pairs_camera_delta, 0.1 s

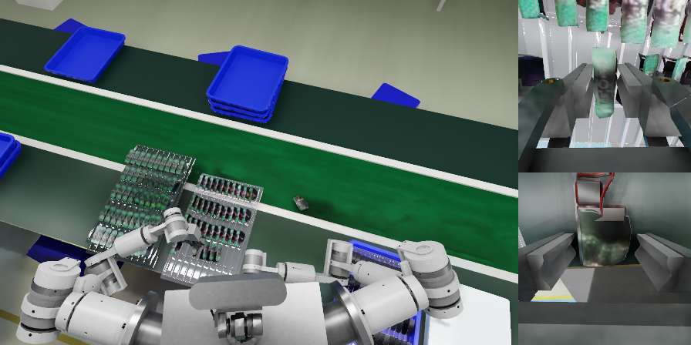R -26 515 1303, 0 49 87, 94 31 -17, 59. L -277 313 1366, 6 49 87, 99 9 -12, 22. Camera 1399, 0 -49 -87

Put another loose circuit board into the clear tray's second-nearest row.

R: position x=+1 y=+0 z=+1 grip=-11 | L: position x=+4 y=+4 z=+4 rotation rx=+1.2 ry=-4.1 rz=+7.4 grip=-4
